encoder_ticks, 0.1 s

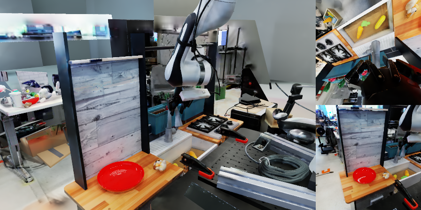R joints -6 41 -6 -119 22 182 -11, 623 -176 292, 34 -13 -93, 35 94 0, 48. Camera 34 590 635, 65 -70 -30, -73 -68 0
1980,2519,1981,694,2298,4115,1920,48

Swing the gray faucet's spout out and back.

1980,2518,1981,693,2298,4115,1920,44
